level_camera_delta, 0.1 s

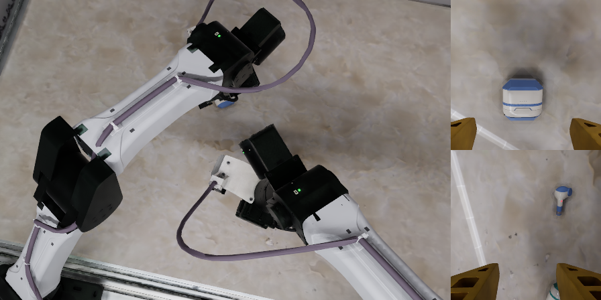R 46 700 88, -25 96 11, 39 0 92, 40. L -10 704 307, -7 95 29, 91 -6 40, 64. Camera 779, -1 97 24, 100 1 0

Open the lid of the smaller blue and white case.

R504486490501503500501 L499521504503503508501
